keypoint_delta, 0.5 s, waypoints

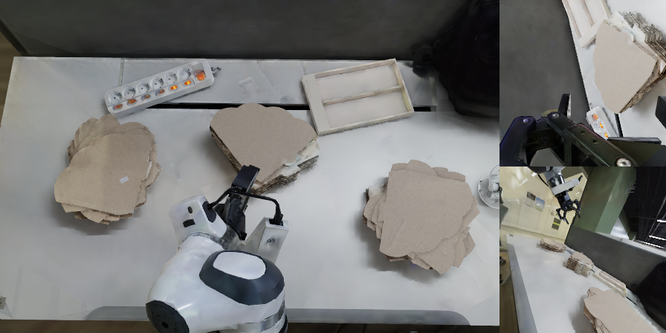R -2 826 222, 30 64 70, -25 77 -59, 86. Camera 1193, 0 95 30, 100 0 0

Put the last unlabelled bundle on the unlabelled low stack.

R477485508488504505490506493
